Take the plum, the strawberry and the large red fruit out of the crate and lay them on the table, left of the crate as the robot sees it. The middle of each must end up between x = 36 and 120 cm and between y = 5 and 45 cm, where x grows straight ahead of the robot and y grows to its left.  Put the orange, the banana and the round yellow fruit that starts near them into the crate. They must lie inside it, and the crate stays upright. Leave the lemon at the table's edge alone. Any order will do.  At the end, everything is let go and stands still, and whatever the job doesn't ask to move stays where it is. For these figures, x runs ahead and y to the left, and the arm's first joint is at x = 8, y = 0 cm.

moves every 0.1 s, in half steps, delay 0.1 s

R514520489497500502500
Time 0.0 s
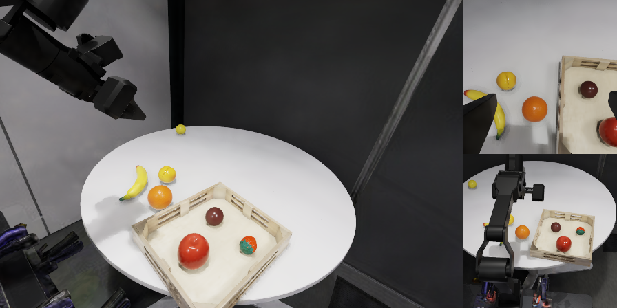C528 R453539356546565561580498440087

R528542477493500504500
R543564463488500510500
R552578458484500512500
R561592450479500516500
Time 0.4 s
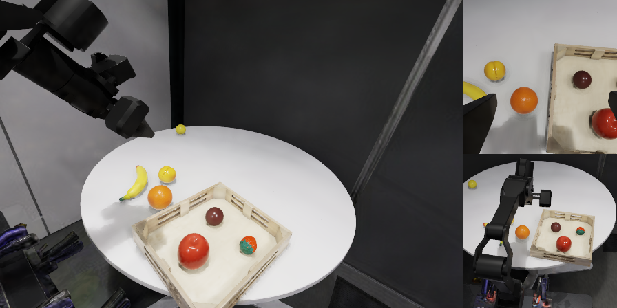C528 R461550350543572555580499440087

R565600445476500518500
R568600443472500520500
R568600443472500520500
R567600446474502519500
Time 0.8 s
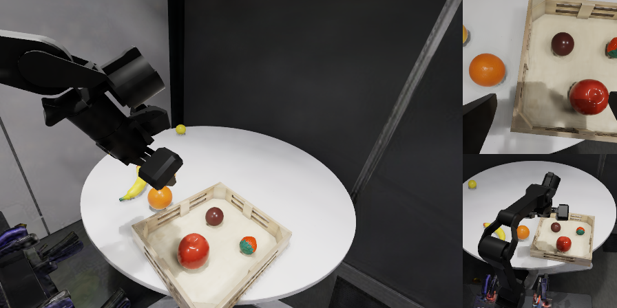C528 R475571338532586541580499440087

R570600449474502519500
R560596457477502517500
R554588466482500513500
R536572482489500509500
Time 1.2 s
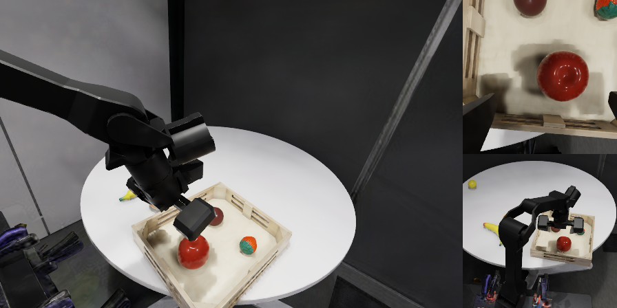C528 R487590329521594527579499439087

R526556496493500504500
R511528503
R503510501
hold
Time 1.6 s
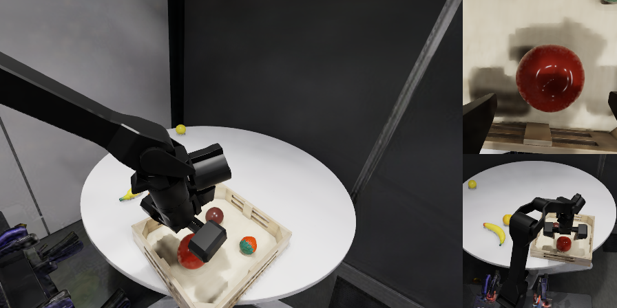C528 R490598329519595523580499440087

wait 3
R505518504
R508540509
R512554511
R513558513
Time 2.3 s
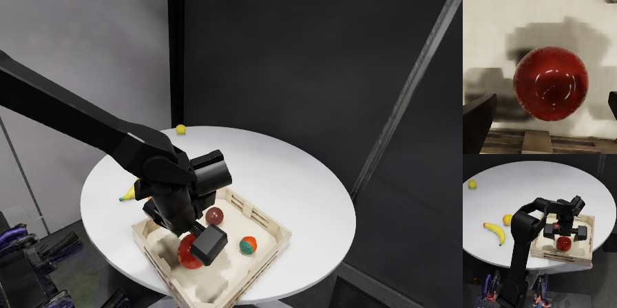C528 R491604330519595524580499440087

R509550511
R506538510
R505518504
R503506501
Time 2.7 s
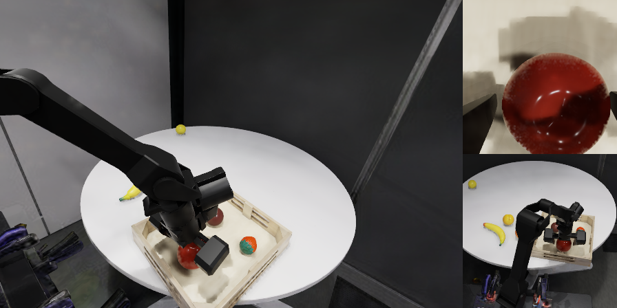C528 R492612332519595524580499440087

hold
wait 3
R501500502500500500478
R501500502500500500478
R501500502500500500492
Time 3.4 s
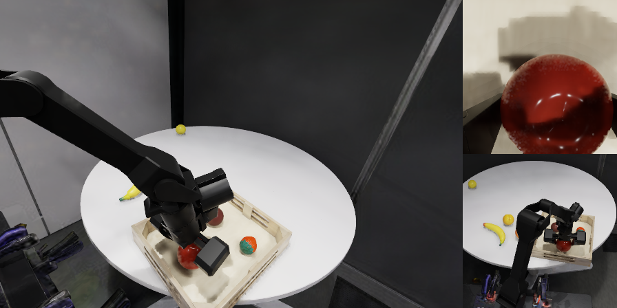C528 R493612332519595524580499440069

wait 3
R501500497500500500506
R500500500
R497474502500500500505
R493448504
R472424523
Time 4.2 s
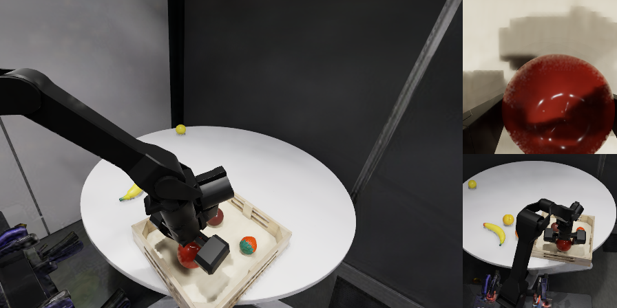C528 R492607332519595524580499440069

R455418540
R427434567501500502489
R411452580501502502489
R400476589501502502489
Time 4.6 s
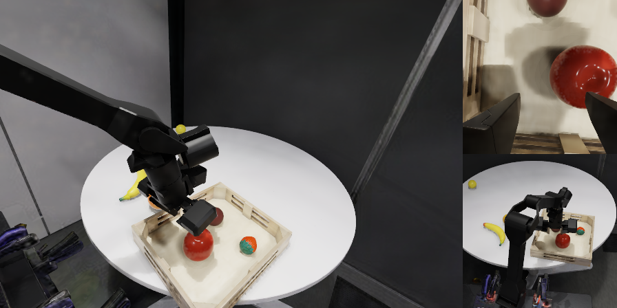C528 R479594345518595524580500440043

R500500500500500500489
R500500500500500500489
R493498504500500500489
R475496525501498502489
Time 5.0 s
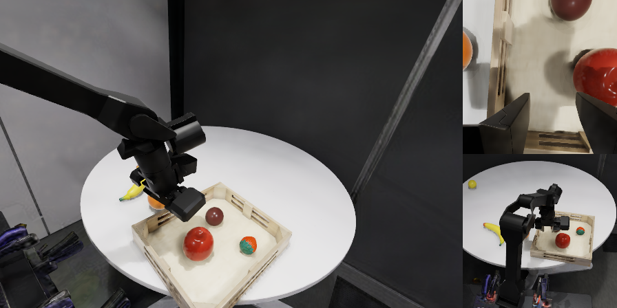C528 R474593350519595524579500439029

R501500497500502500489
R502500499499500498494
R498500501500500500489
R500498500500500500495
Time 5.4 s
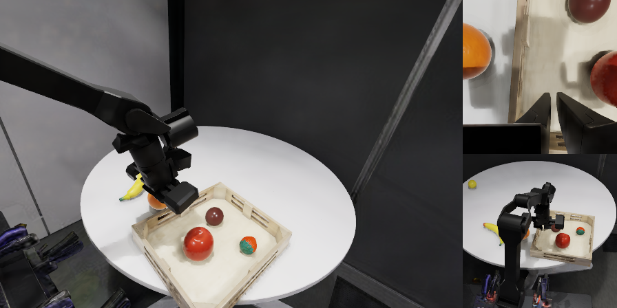C528 R474593349519595524579500439004

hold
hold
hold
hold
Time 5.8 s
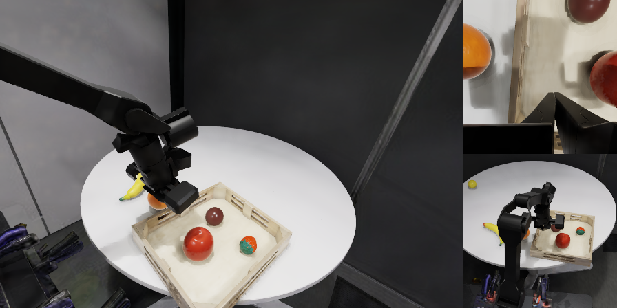C528 R474593349519595524579499439000

R520508480500500500540
R544512461500498500540
R567518441500496500540
R574520434500494500540
R564518441500496500538
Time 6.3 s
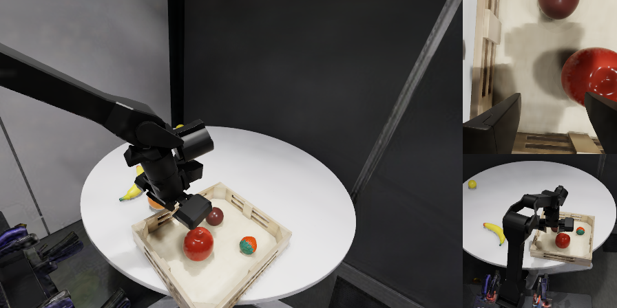C528 R486596338518595524580500440060

R551514454500498500526
R527506478
R508504495
hold
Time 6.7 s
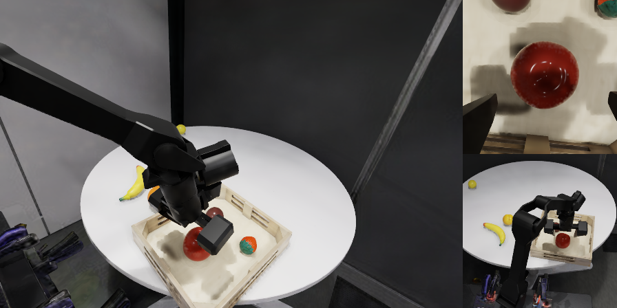C528 R492598333518595524581500441086

hold
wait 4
R503518505
R508538509
R510556515
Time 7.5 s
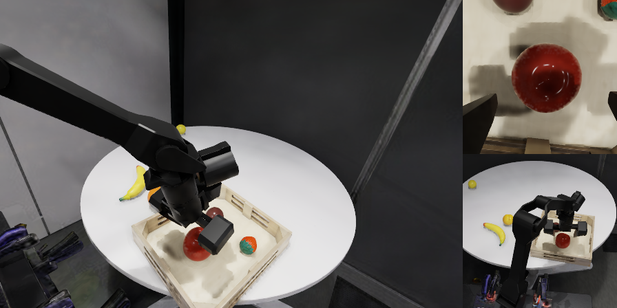C528 R493601334518595524581500441086

R511558514
R510548512
R506538510
R503520505
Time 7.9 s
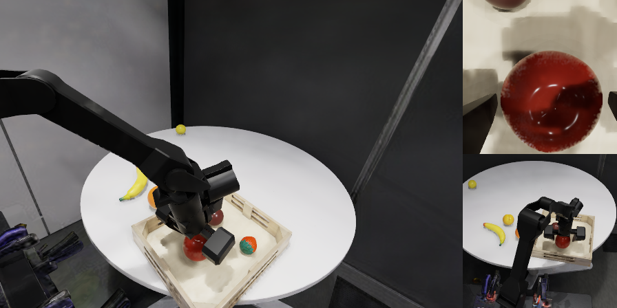C528 R495611336518595524581500441086

R501508502
hold
hold
R500500500500500500478
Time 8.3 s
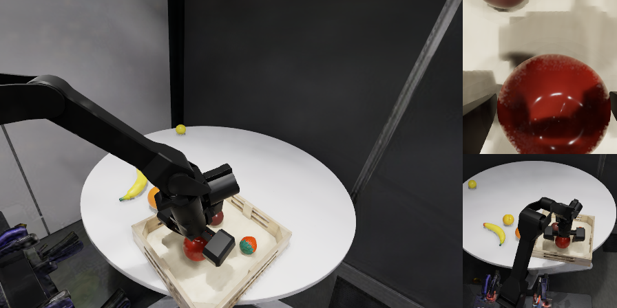C528 R495612337518595524581500441086

R500500500500500500478
R498502501500500500492
hold
hold
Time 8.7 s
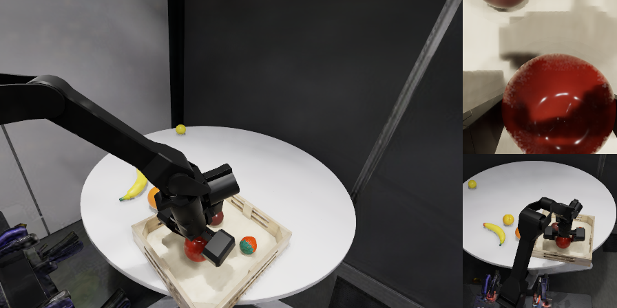C528 R495612337518595524581500441069

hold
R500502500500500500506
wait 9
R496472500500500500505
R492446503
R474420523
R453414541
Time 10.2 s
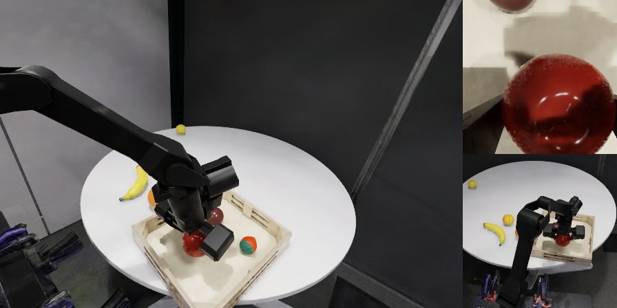C528 R493604338518595524581500441068

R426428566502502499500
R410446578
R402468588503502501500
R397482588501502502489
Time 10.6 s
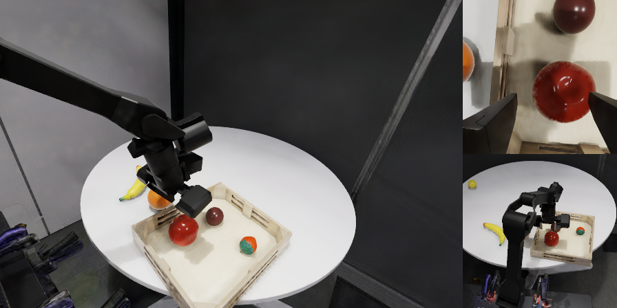C528 R476592353518595524581500441066

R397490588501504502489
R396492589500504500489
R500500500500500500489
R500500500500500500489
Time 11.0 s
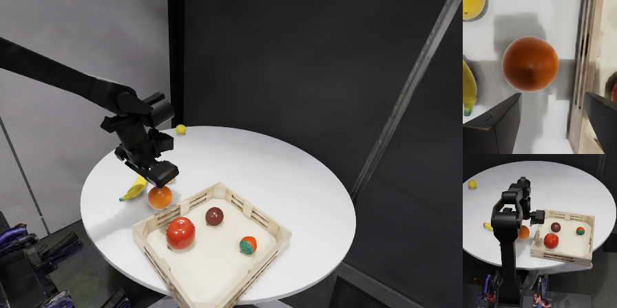C528 R460592366518596524579501439027

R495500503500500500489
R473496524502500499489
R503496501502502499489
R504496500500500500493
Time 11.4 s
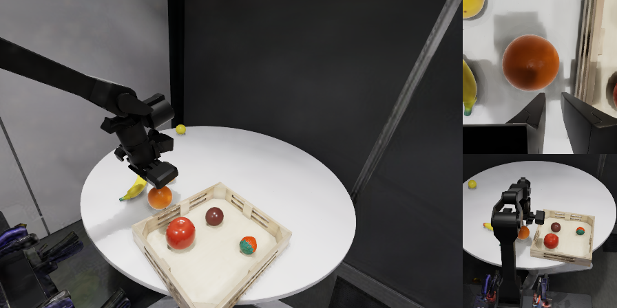C528 R460592366518596523579500439024

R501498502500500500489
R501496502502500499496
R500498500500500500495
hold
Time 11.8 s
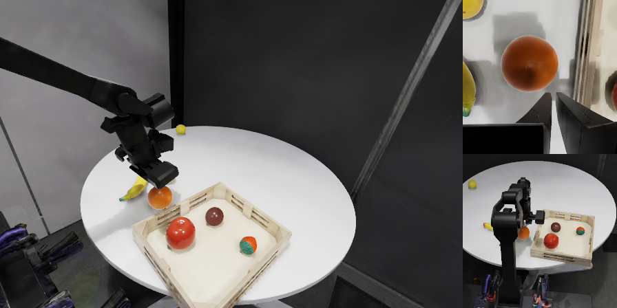C528 R460592366518596523579500439000

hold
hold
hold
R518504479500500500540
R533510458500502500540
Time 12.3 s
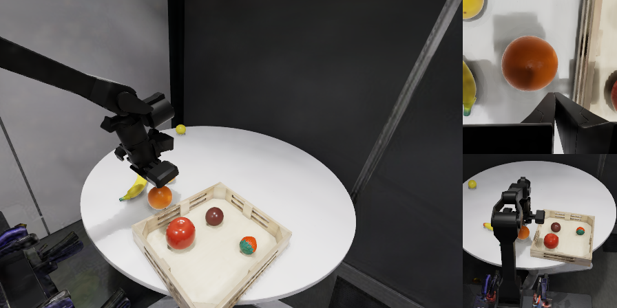C528 R461592365518596523579500439010

R552516432501502502540
R562516418504502502540
R566516413504502502537
R562514418504502502525
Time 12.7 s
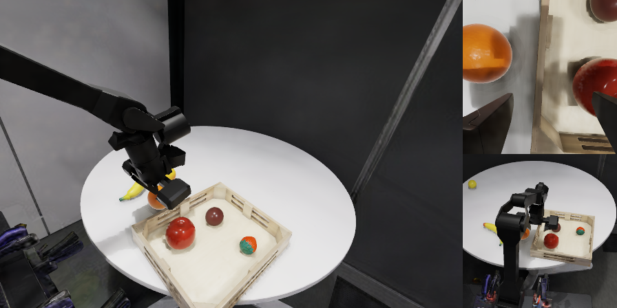C528 R473595350517595525578503437083

R549512436
R536512449
R519506474
R505502490
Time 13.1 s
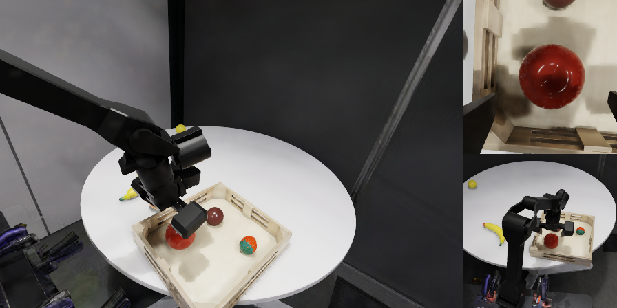C528 R481597339516595526578504437086

hold
hold
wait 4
R504524507
R506546513
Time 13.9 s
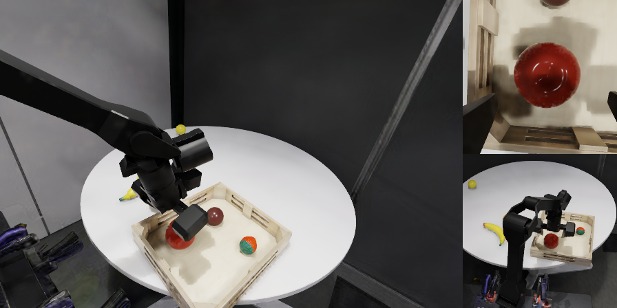C528 R481598339516595526578504437086

R509566518
R512572519
R512560516
R509546514
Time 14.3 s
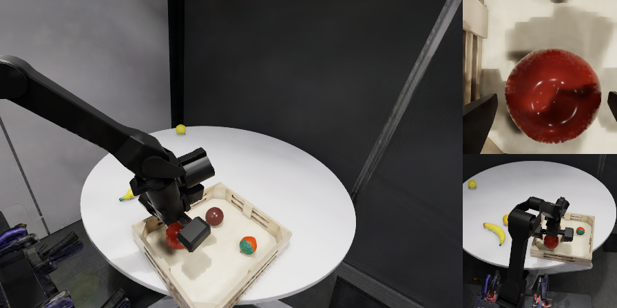C528 R482611343515595527578505437086

R504524507
R501508502
hold
hold
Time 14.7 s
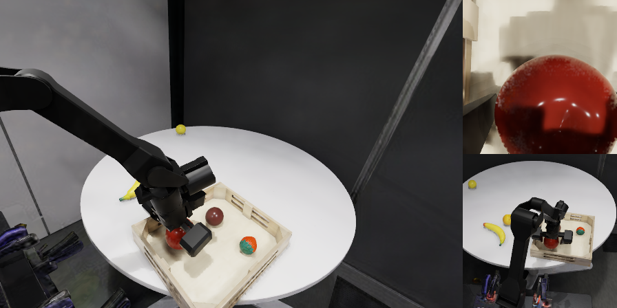C528 R483614344515595526578505437086

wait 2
R499500498500502500476
R500500500500500500476
R500500500500500500489
R503500501500500500494
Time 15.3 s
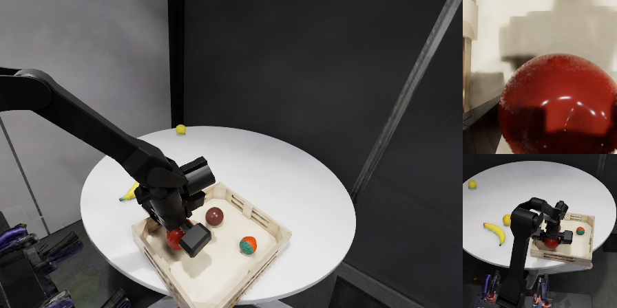C528 R483614344516595526577505437068

R500500500500500500494
R500500500500500500494
R498502501500500500505
hold
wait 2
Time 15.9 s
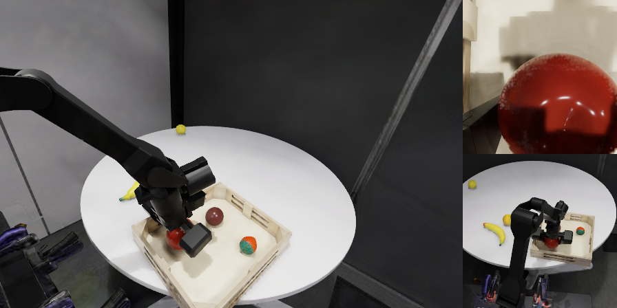C528 R483614344516595527577505437068

R500494500500500500490
R500490500
R500484500
R500480500500500500482
R500486500500500500491
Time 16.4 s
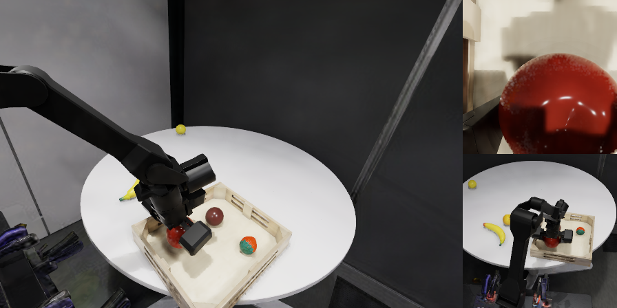C528 R483612344515595526577505437065

R500494500502500499491
R500500500500500500491
hold
hold
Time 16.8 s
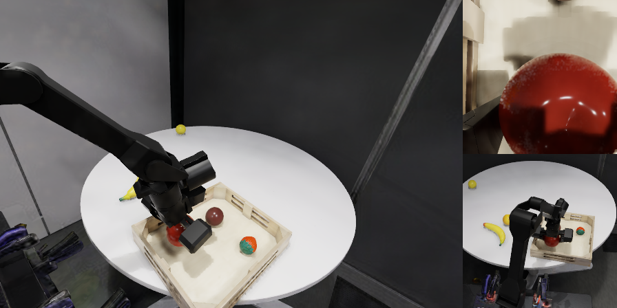C528 R483611344516595526577505437065

hold
hold
R496476500
R492448505
R475426520
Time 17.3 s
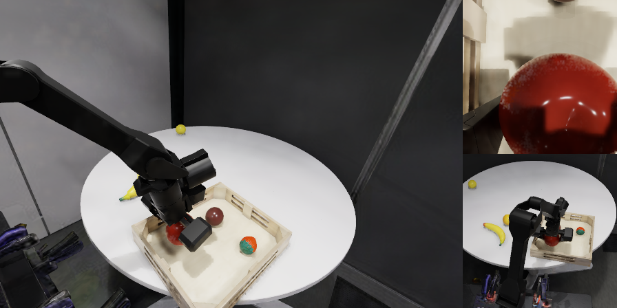C528 R482606344515595526578505437065

R459420536
R431438560503498501490
R414458578
R402484588501496502490
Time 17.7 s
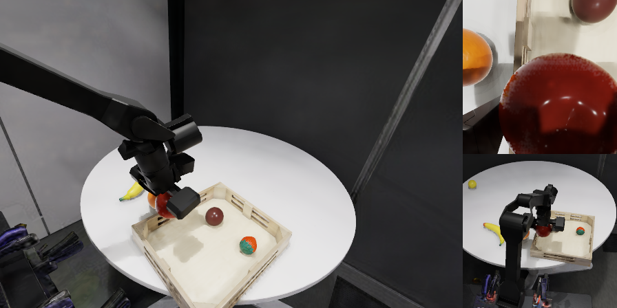C528 R470594355515595527578505438065

R402496588
R403504590501496502490
R403506590
R404510589501496502490
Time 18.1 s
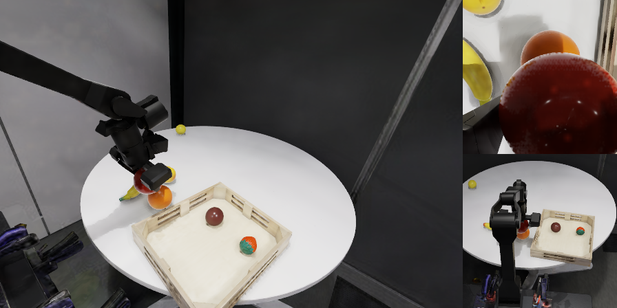C528 R450594373514595527580506440065

R404510591
R403512590500496500490
R403512590
R403522587501498502490
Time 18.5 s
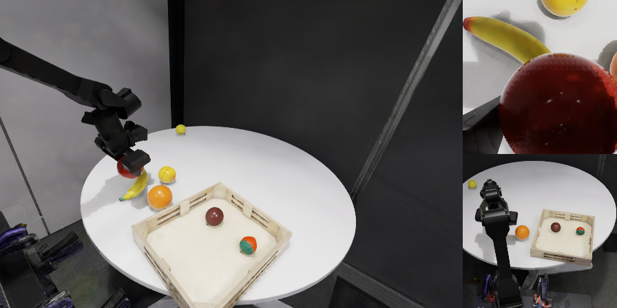C528 R431597392514595528582505443065

R405530586
R421548573
R436560564500498500490
R462560538
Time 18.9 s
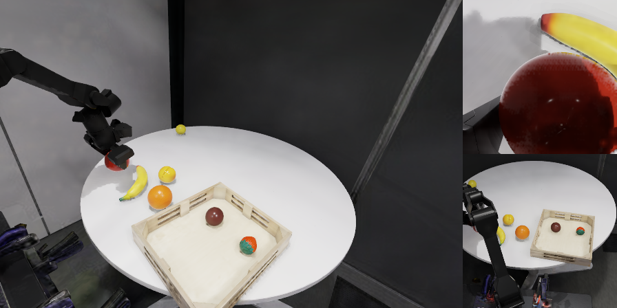C528 R414607406513595528582505443065

R482550521
R496534509
R498524504
R498512501
